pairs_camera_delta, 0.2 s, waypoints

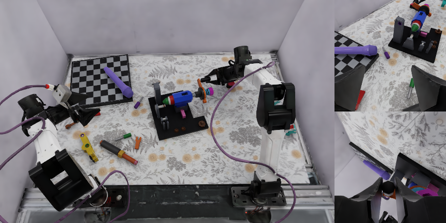R 194 -151 1087, -50 5 86, 23 97 8, 20. L -286 -33 875, 75 -52 40, 66 63 -41, 79. Camera 963, -2 -51 -86

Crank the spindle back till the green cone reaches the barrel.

R: position x=+17 y=+16 z=-66 rotation rx=+0.6 ry=+1.4 rz=+0.6 grip=-14 | L: position x=+0 y=+0 z=+0 rotation rx=+0.1 ry=+0.1 rz=+0.0 grip=-1
